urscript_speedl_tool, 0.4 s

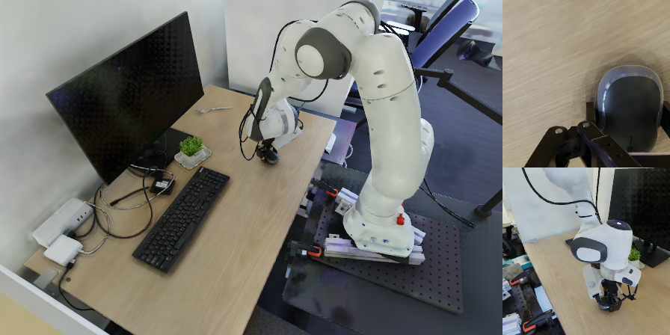R 79 917 865, 1 100 0, -74 0 -67, 60. Camera 930, 0 75 66, 100 0 0

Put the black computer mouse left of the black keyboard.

speedl(in_tool([0.008, 0.017, -0.055, 0.00, 0.00, 0.00]), a=5)
rq_move(194)
